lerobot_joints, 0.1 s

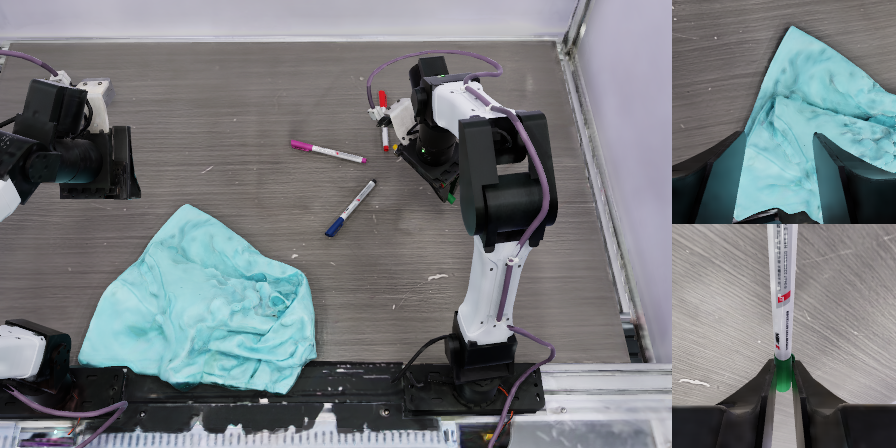R joints 8 100 68 -47 3 -34, 323 -286 66, 19 -2 -98, 65 -74 14, 12. L joints -20 59 56 -48 0 -16, 239 206 194, 59 -22 -77, -13 -98 17, 50. Camera -422 -101 1070, 56 -1 -83, -1 -100 0
{"right_j1.pos": 7.8, "right_j2.pos": 99.9, "right_j3.pos": 67.6, "right_j4.pos": -46.7, "right_j5.pos": 2.5, "right_j6.pos": -34.1, "right_grip.pos": 14, "left_j1.pos": -20.2, "left_j2.pos": 58.7, "left_j3.pos": 55.8, "left_j4.pos": -48.0, "left_j5.pos": -0.4, "left_j6.pos": -15.8, "left_grip.pos": 57}

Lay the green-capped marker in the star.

{"right_j1.pos": 5.2, "right_j2.pos": 103.6, "right_j3.pos": 66.4, "right_j4.pos": -48.0, "right_j5.pos": 0.4, "right_j6.pos": -31.0, "right_grip.pos": 0, "left_j1.pos": -10.0, "left_j2.pos": 44.4, "left_j3.pos": 46.5, "left_j4.pos": -39.2, "left_j5.pos": -10.4, "left_j6.pos": -20.7, "left_grip.pos": 57}
